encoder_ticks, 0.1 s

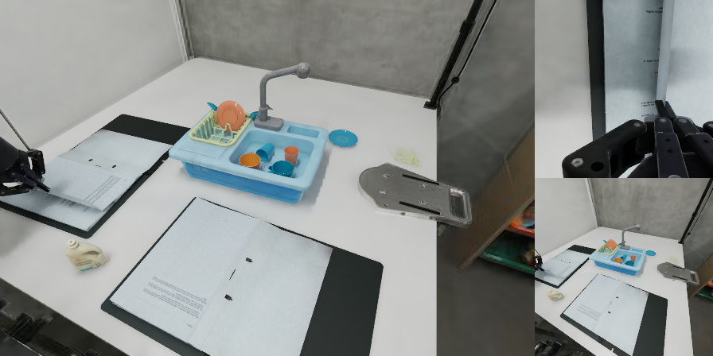R joints 60 43 -15 -128 22 180 115, 454 336 67, 26 2 -96, 96 6 26, 2. Camera 223 -369 559, 67 29 -69, 39 -92 0
2726,2539,1872,591,2301,4099,3354,2

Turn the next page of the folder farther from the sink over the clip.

2726,2539,1872,591,2301,4100,3354,0
